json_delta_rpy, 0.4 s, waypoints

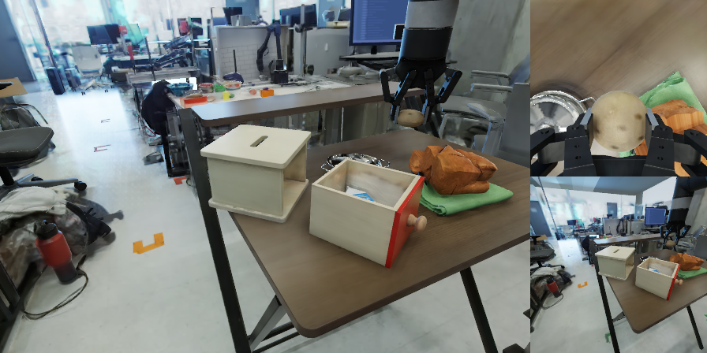R 704 -1 125, 5 -5 -100, -60 -80 1, 41. Camera 276 464 286, 84 -31 -45, -36 -93 -3

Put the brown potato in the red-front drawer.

{"arm": {"position": {"x": -108.3, "y": 177.4, "z": 2.6}, "rotation": {"roll": 2.4, "pitch": 2.5, "yaw": 19.4}, "grip": 0.01}}
